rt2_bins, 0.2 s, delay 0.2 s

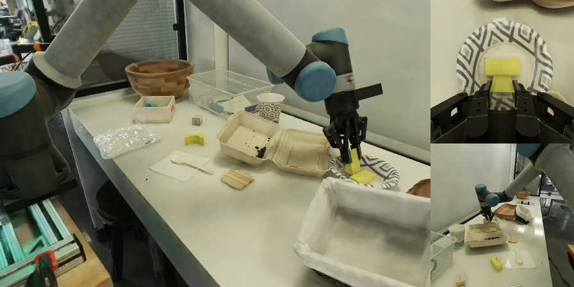R 606 -442 57, -9 -40 -91, -97 24 -1, 27. Camera -61 -685 417, 59 67 -45, 74 -68 -3

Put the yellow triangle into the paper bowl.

0 128 128 128 127 129 130 129
